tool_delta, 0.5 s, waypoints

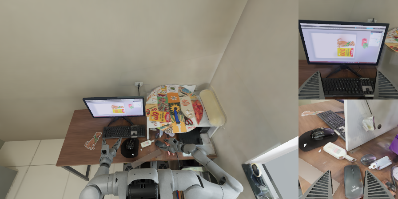R 118 1306 528, -64 65 41, 55 2 83, 76. L -295 1070 477, -1 37 93, 100 -3 3, 119. Camera 1398, 0 77 63, 100 1 0

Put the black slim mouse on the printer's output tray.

R474518565510501489502 L500500500500500500499
